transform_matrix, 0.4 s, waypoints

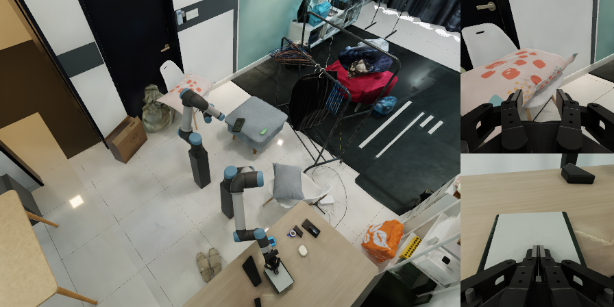R -300 -1058 814, -20 -82 -54, -97 23 0, 1. L 389 633 700, 46 85 -25, 85 -50 -17, 43. Camera -817 -1176 2728, 39 45 -80, 75 -66 0
right matrix: -0.123 -0.973 -0.196 -0.300 -0.526 0.232 -0.819 -1.058 0.842 0.002 -0.540 0.814; gripper: 0.001
left matrix: 0.267 0.848 0.458 0.389 0.132 -0.503 0.854 0.633 0.955 -0.168 -0.247 0.700; gripper: 0.043

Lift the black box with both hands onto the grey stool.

right matrix: -0.126 -0.972 -0.197 -0.303 -0.532 0.234 -0.814 -1.051 0.837 0.003 -0.547 0.812
left matrix: 0.267 0.848 0.459 0.389 0.132 -0.504 0.854 0.633 0.955 -0.167 -0.247 0.700
